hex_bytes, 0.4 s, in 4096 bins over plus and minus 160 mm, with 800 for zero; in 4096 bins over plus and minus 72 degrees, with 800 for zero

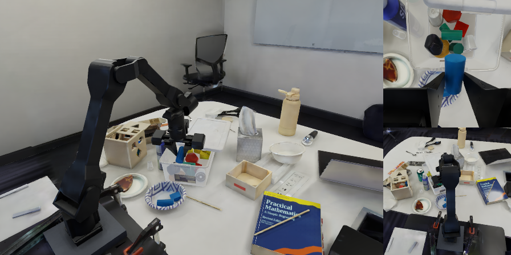R -56 482 764, 4 98 22, 98 1 -22, 24. Camera 646, -1 44 90, 100 3 0

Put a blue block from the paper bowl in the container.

9A1A10AC47FF70C822D82
